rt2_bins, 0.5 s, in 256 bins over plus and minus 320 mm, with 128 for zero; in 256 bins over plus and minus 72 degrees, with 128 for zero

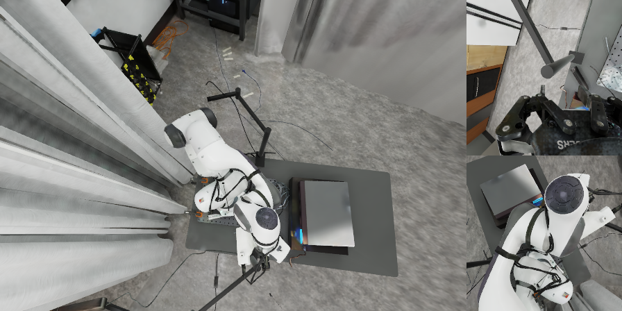R -255 -207 1188, -41 -10 -91, 89 15 -42, 65. Camera -161 -72 2228, 30 4 -95, 12 -99 0

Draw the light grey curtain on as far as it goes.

0 101 177 143 115 125 74 69
